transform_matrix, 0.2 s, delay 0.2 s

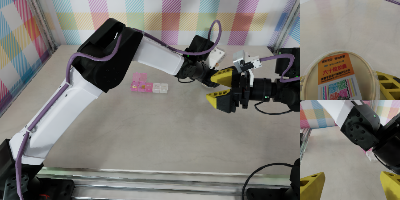R 252 -143 147, 31 93 -22, 95 -32 -1, 76. L 451 -202 46, 56 -63 -54, -75 -67 0, 49. Camera -150 5 479, 72 5 -69, 5 -100 -1
right matrix: 0.075 0.948 0.309 0.252 0.206 -0.318 0.925 -0.143 0.976 -0.006 -0.219 0.147; gripper: 0.076
left matrix: 0.358 -0.746 0.562 0.451 -0.407 -0.666 -0.625 -0.202 0.840 -0.005 -0.542 0.046; gripper: 0.049

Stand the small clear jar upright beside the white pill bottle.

right matrix: 0.077 0.949 0.307 0.252 0.207 -0.316 0.926 -0.143 0.975 -0.008 -0.220 0.147; gripper: 0.077
left matrix: 0.366 -0.749 0.552 0.449 -0.411 -0.662 -0.626 -0.201 0.835 0.002 -0.550 0.039; gripper: 0.043
